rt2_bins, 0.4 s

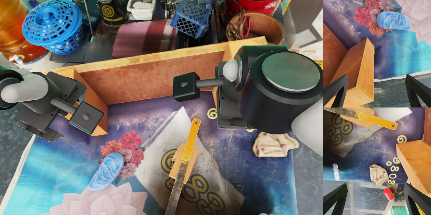R 403 -159 299, 0 0 -100, 99 11 0, 75. L 344 168 295, -1 0 -100, -96 29 1, 75. Camera 211 -89 727, 38 14 -91, 16 -98 -8

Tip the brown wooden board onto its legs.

0 200 148 133 128 129 145 56 194 132 136 128 127 200 63
